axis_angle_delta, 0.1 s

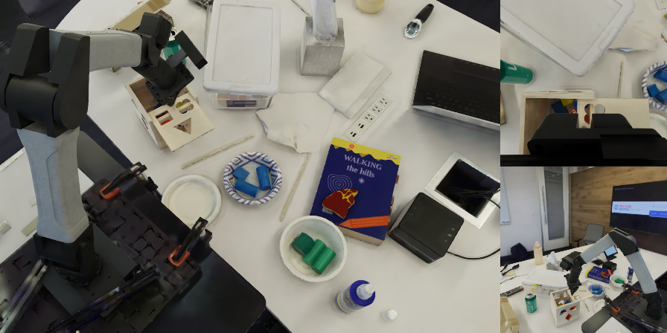R 396 180 143, 39 -4 -92, -27 -96 -7, 0. Camera 86 -343 932, 34 29 -89, 65 -76 0

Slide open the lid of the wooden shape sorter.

position: -1.4 -2.3 -2.3; rotation: -0.71 0.69 0.10 4.5
